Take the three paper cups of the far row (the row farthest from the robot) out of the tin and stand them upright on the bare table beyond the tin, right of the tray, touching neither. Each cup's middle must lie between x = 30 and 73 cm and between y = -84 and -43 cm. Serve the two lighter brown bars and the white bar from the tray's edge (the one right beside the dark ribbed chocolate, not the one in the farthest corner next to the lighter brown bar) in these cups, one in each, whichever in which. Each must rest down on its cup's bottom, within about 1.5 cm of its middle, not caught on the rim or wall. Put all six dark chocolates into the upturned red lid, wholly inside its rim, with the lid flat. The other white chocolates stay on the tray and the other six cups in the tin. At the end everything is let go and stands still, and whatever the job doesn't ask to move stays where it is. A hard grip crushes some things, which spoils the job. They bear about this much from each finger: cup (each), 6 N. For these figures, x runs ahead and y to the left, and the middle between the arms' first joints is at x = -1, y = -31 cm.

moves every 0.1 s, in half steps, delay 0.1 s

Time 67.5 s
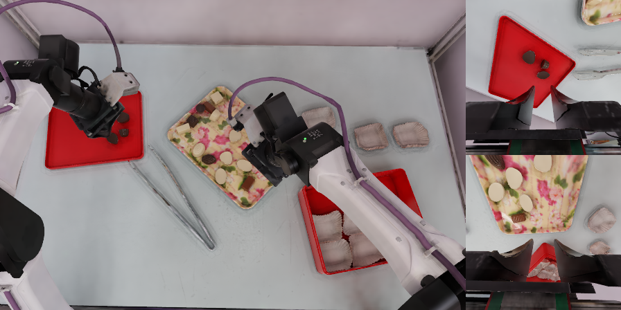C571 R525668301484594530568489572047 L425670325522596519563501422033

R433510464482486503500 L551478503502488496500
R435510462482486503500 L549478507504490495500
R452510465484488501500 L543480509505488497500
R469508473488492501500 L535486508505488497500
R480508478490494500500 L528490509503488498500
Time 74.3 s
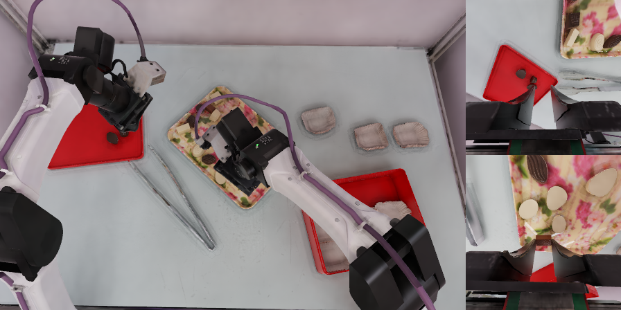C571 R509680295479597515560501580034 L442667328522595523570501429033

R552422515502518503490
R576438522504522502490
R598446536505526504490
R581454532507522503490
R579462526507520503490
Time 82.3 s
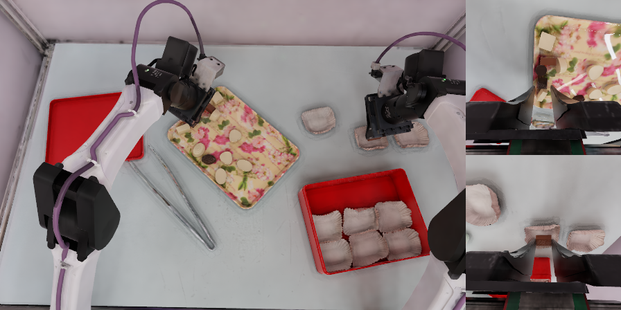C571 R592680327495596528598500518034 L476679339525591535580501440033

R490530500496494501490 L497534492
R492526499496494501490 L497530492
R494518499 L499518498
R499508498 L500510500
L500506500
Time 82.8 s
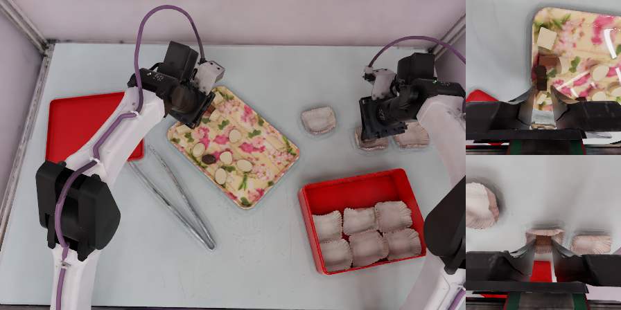C571 R590684327494596526598501520034 L476682338524591533580501440033

R502496499 L499504498
R502496499
R502496499
R502496499
R502496499
R502496499
R501496502
R501494502
R501494502
R501494502
R501494502
R501494502
R501494502
R501494502
R501494502
R501494502502502499514 L499500498498500501486
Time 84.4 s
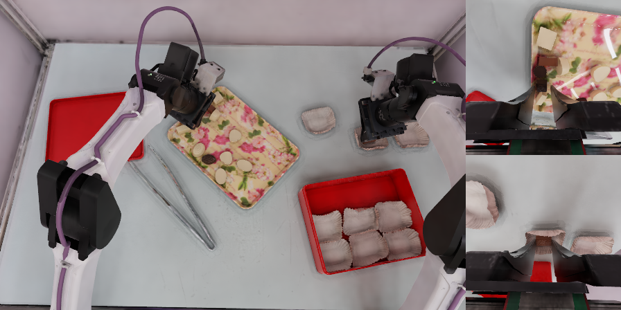C571 R590685327494596526598501521034 L476683338524591533580500440033

R501494502502502499507 L499500498498500501486
R501494502502502499505 L500500500500500500489
R501496502 L500498500500500500495
R501496502 L500498500500500500495
R501496502 L500498500500500500495
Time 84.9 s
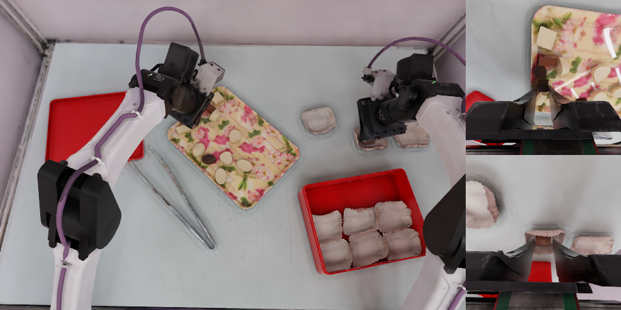C571 R590685327494596526598501521041 L476683338524591533580500440024

R501496502 L500498500500500500505
R502468499
R502440499
R499412498503498500500
R497388500507498500500
R495400493506498501500
R466428487505496504507 L500486500
R436460486503494505507 L499474498
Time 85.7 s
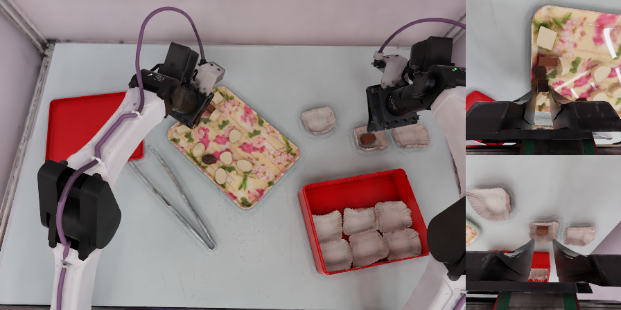C571 R590671328494595530598499520042 L476683338524591533580500440024

R409480485505492507505 L500462500
R418494487502492506500 L501464504
R418498494506492505500 L499458506
R422496503512496506500 L495454503502498499500
R413498505515496507500 L493446505
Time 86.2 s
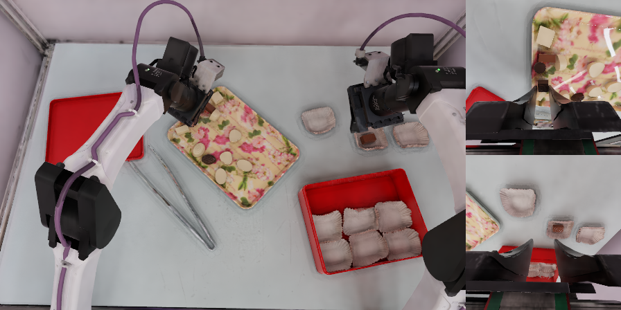C571 R577666326491594532597501525047 L476679337523592531580500440024

R427494507512496506500 L496454505503496498500
R423492512515496507500 L491462501502496499490
R423494512516498506500 L482468498500494500490
R412498507516498506500 L477456502502492499490
R427496507513496505500 L480454509506492498490
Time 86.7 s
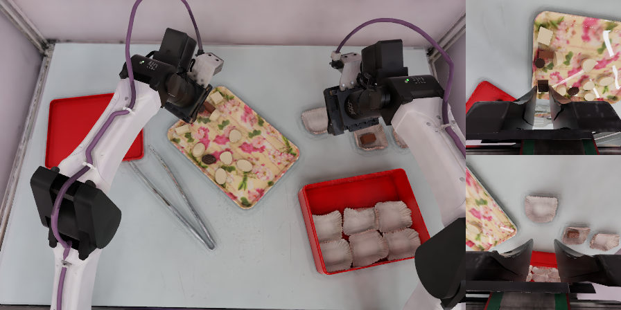C571 R560666325486592537596503529047 L475673336523593530581499441024

R425494511515496504500 L461458515506490498490
R427496514515498504500 L444464514506488498490
R418498511515498504500 L429460518507486500490
R430498508512498504500 L441460517509488499490
R427498507515498504500 L440460512509488499490
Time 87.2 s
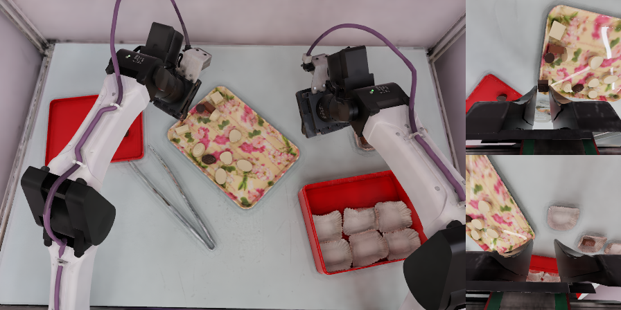C571 R544666325481589542594503534047 L467672338521593531585499447023

R428498509515500504500 L442458508509490499490
R419498510517500503500 L436456510509488499490
R430494512515498504500 L446454513512490499490
R428498511515498504500 L441456514512490499490
R429500513515498504500 L440460512512490499490
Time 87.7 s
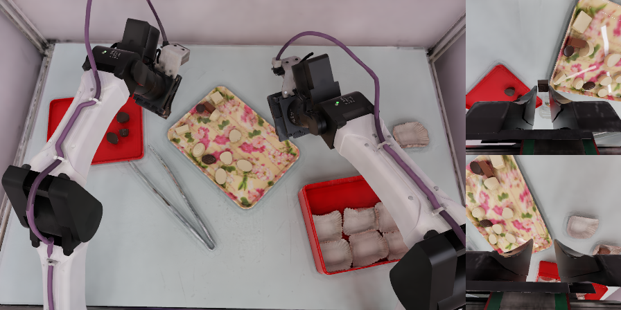C571 R532665325478586547593504537047 L458671339519593531588498452023

R417504514517500503500 L434460514512490499490
R430506512514498502500 L444460514513492498490
R424510514512498504500 L442460518514492500490
R425514518512500504500 L442460518514492500490
R414516521514500502500 L439458521516492499490
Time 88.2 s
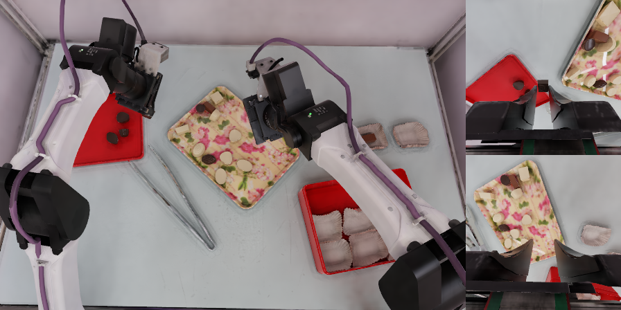C571 R518663324474581552592504540047 L448672339516594530591498459023

R424520521513500501500 L448458519516494499490
R420522519511498502500 L442460518514494500490
R420522522514500502500 L442460521516494501490
R411520526515500504500 L436460523516494501490
R426520523514500502500 L446460521516496501490
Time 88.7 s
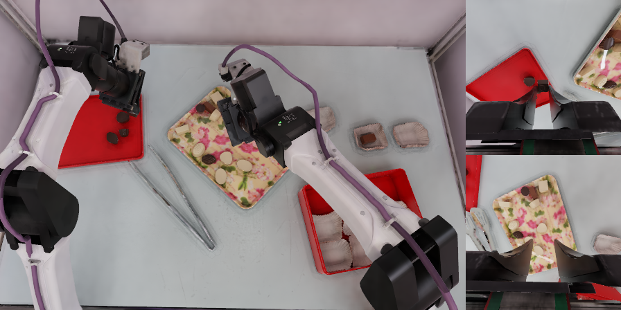C571 R504663324471578556590503543047 L438672340514594531594497466023

R420522519512498504500 L444466522516496501490
R422522520514500502500 L444470524516494501490
R408522525515500504500 L439476528516494501490
R424524521514500502500 L451476527516496501490
R425530518512498504500 L452482529516496501490
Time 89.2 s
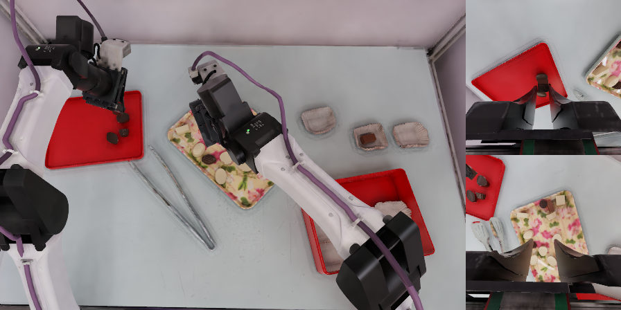C571 R489663325467573560589503546047 L428672341512594532596498472023

R433532520511500502500 L460486530516496501490
R433528527514500502500 L466490531514498502490
R434528524513500501500 L467494530514498502490
R444530517510500500500 L469496529513498501490
R455532519508502501500 L473502528511498502490
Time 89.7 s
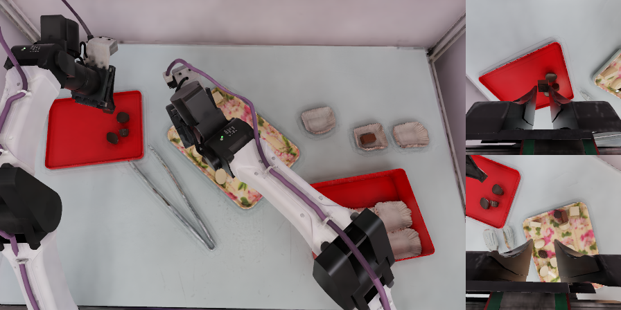C571 R477665326463569563587502549047 L422672342511593534597498475023

R468534520507502500500 L478504528511498502490
R475538520507502500500 L481506528511500502490
R478536520507502500500 L483502529512500504490
R474536518507502500500 L481500528512498504490
R471534518508500501500 L479502526511498502490
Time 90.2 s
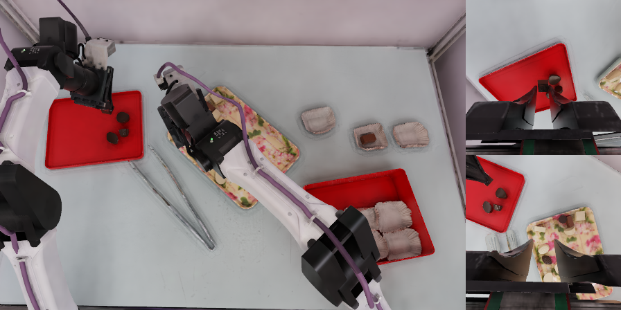C571 R473667327463567564587502549047 L421674343510593535597498477023

R471532518508500501500 L480504524511498502490
R476530514507500500500 L482502523509498503490
R482526513 L483498521509498503490
R485524513 L485498517509500503490
R486522512 L485496517509500503490
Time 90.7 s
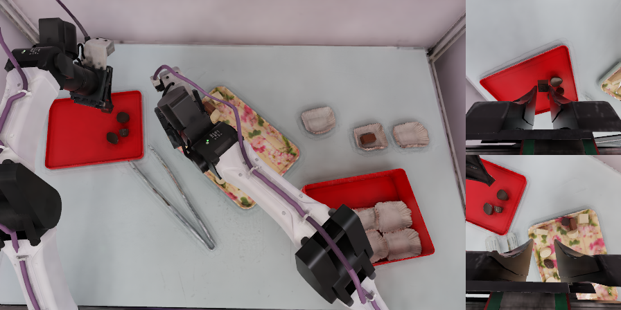C571 R471669328462566565587502549047 L420675344510593536597498477023

R486522512 L487494519509500503490
R486524512 L486496515507498503490
R490524510 L489498508
R493518505 L493498505
R498506504 L497500502
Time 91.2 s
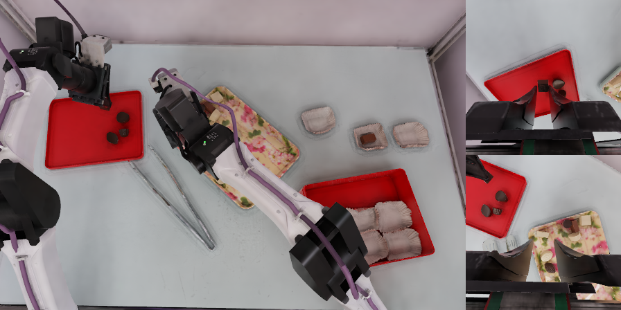C571 R469672329463565566587501549047 L419675347510592539598499478023

R500494503
R500490503
R501492502
R501494502
R503494500
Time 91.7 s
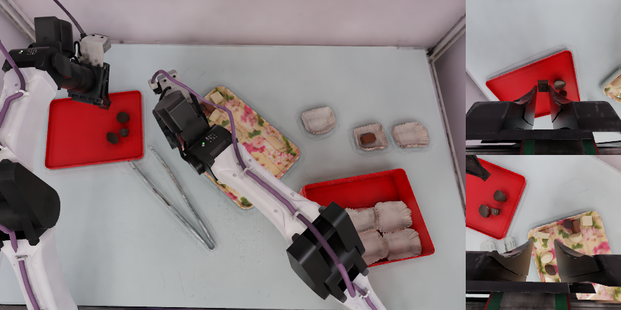C571 R469672330463565566587500549047 L418675347509591539598500478023

R503494500
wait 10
R496514505498504501500 L503514505
R492526510498508501500 L507526510
R491528511498508501500 L508530511
R491542516498508501500 L505528514
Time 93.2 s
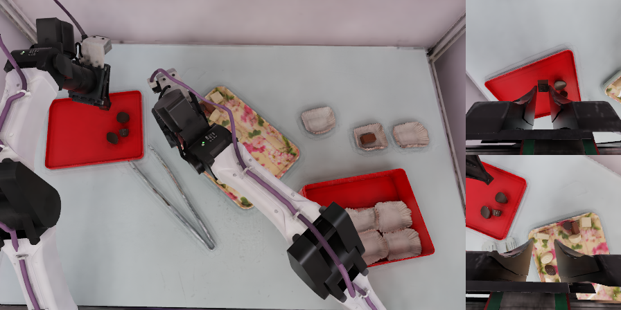C571 R468671331462564567587500549047 L418677347509592538598500478023

R499558513496508498500 L504518517
R501564512495506496500 L503510518507500500490
R500556514496506498500 L504508517507500500490
R499546516497506500500 L504514512
R497540517498506501500 L505518507
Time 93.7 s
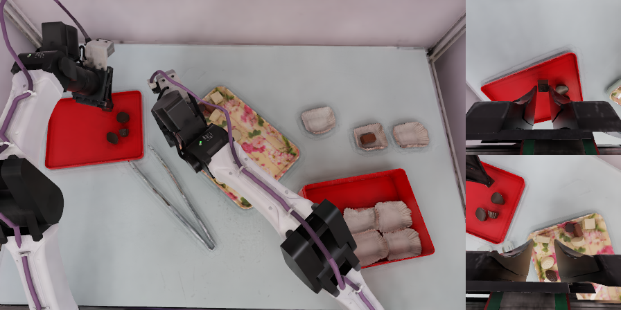C571 R467675332463564567588500548047 L418680348509592539598500478023

R496540515 L504522502
R498544514497506500500 L506520501
R500542510497506500500 L504516502
R501538509497506500500 L505508504
R505534507497506500500 L505504507
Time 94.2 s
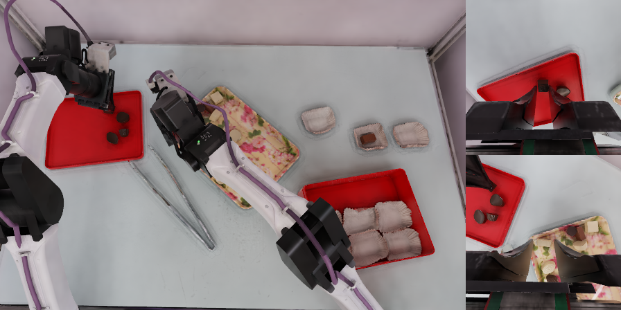C571 R466677333463564568588500548047 L418682348509592538598500478023

R503532505 L505504504
R503532505 L505504504
R503532505 L504504502
R503530505 L504502502
R501524504
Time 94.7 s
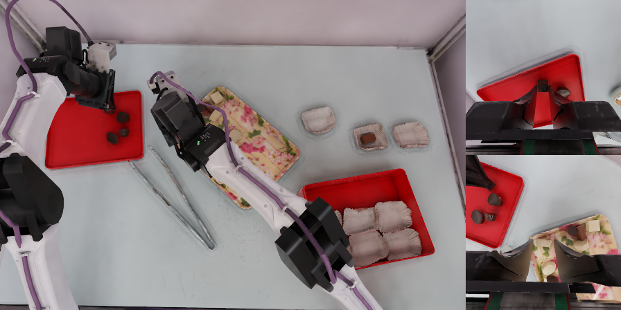C571 R466679333464564567588500547047 L418683348509592539598500478023

R501510504
R499494506
R497484507
R496484505
R498486504
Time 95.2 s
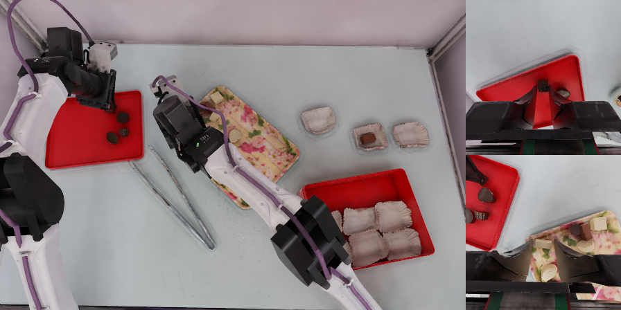C571 R467682333465565567589500546047 L418683348509592539598500478023

R500490503
R502496499
R502496499
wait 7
R502498499499498498483 L500498500500500500514
R502498499499498498483 L500498500500500500511
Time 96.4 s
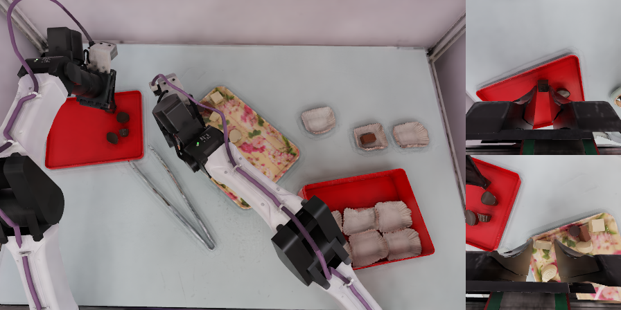C571 R466681334465564568589501546045 L418683348509592539598500478024

R502498499499500498487 L500498500500500500509
R500498497500500500495
R500498497500498500495
R500498497499498498495
R501472494500500500505 L499476496
R504444492 L498454494
R502408486 L500428490502508499500
R499370481 L503402493508516497500
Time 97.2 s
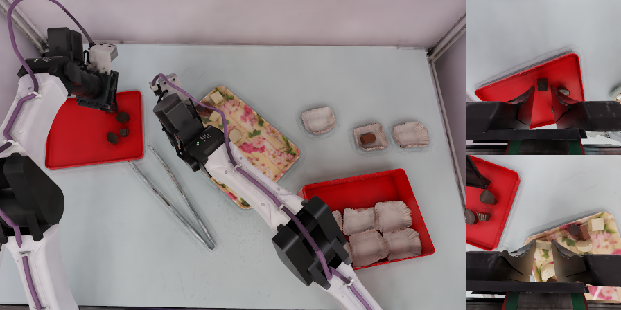C571 R467681333466566567589500546035 L419683347509592538598500478034

R520366491505502504500 L519396496512524496500
R551382496505506504500 L537398494515532497500
R565422499501506502500 L542410497517532496500
R580462503499506498490 L555426498517534496500
R587492510499506498490 L565446496514534495500
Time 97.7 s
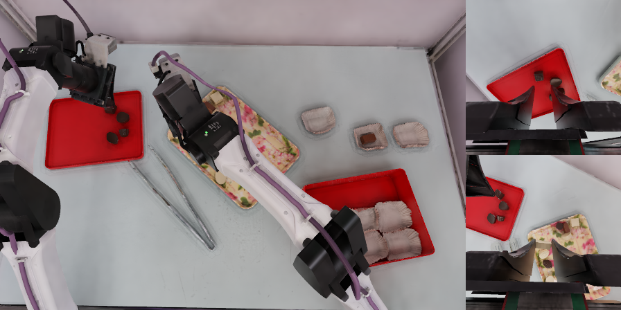C571 R473661332466564569590501544035 L422672346514591540595500467034

R588510504 L572464491511534495500
R581500507501500502490 L573474493511534495500
R571480511507498507490 L570474500515534494500
R569468515511498509490 L568470504518534495500
R544468514511498509490 L550466509518528495500
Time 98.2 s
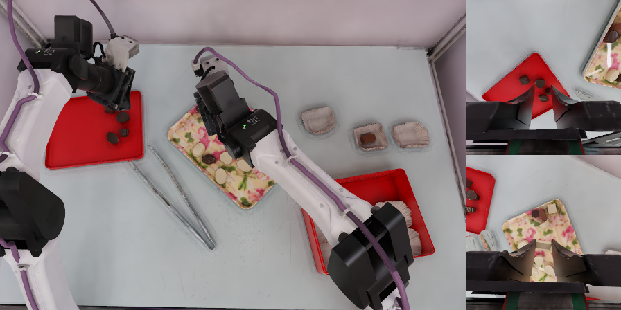C571 R494664333473569567592499538035 L434670343523590538587498451034

R545474515511498509490 L552464512520528493500
R549484515510496508490 L555466513520528493500
R568496506506496505490 L563470507517530493500
R549494507505496504490 L555468506515526494500
R555486513508498504490 L558468506517528493500
